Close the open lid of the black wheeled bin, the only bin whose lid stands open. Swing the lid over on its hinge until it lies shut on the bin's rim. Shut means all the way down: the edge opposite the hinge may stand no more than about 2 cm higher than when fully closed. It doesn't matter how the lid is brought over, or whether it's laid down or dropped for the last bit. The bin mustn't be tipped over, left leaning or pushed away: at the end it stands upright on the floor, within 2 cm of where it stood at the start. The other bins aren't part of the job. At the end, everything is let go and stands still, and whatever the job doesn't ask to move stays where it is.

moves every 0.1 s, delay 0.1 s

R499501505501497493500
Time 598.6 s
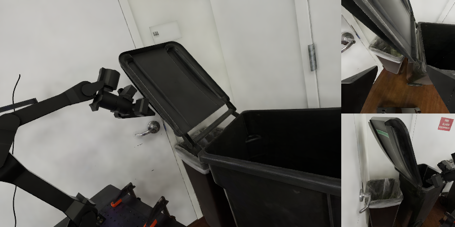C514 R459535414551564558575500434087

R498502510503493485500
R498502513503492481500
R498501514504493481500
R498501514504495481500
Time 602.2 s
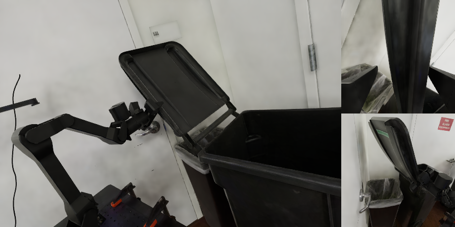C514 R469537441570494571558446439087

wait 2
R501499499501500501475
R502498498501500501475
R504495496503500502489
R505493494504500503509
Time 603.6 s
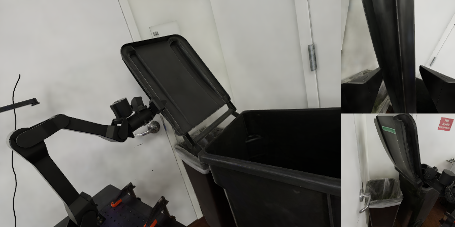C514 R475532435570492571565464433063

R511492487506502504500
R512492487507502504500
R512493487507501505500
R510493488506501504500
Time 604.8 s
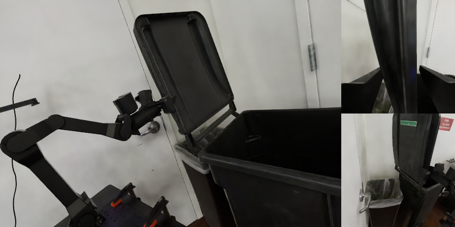C514 R487527422575489565565495424062

R511499487506501505500
R510499489505501504500
R509500489506501505500
R510501488506501505500
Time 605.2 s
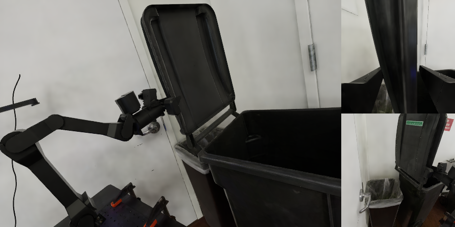C514 R491527417577489563564506423062

R510502488506501505500
R510501488506501505500
R509501489506501505500
R508501490506501505500
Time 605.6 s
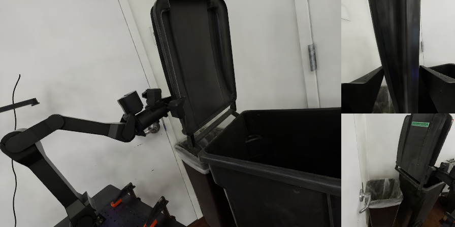C514 R496527412579489560561518423062

R508502488506501505500
R507503489506501505500
R507503488506500505500
R507503490505500505500
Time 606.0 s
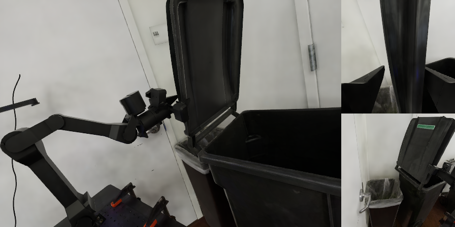C514 R499529406581490557557529423062

R507503490505500505500
R507503490506501505500
R506504489506501505500
R506505489506501505500
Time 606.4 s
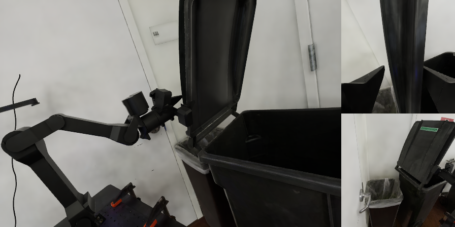C514 R502530402583492555554538425062

R506504491505500504500
R506504491505500504500
R507505491505500505500
R507505491506500505500
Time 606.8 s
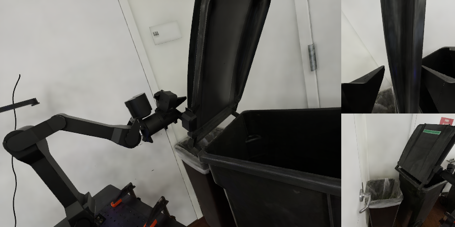C514 R505532398585494553549547427062

R507505491506500505500
R506503492506500504500
R506504493505500504500
R507504492506500504500
